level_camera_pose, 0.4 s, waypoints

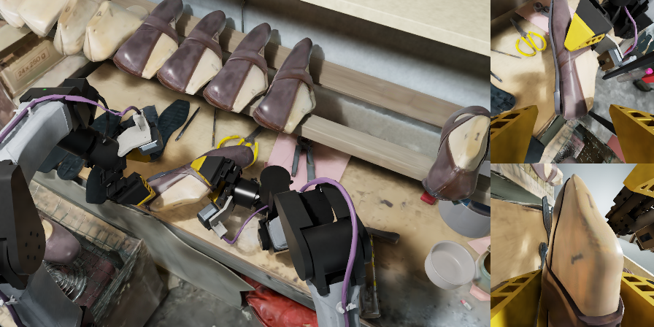R -93 697 492, -91 -2 40, -5 -99 -16, 80. L -191 651 461, 62 78 6, 25 -13 -96, 93. Camera 814, 0 80 60, 100 -1 0
R477674373409498540495401484080 L452663365562578506525487404093

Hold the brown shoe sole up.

R477675373409499541495401486039
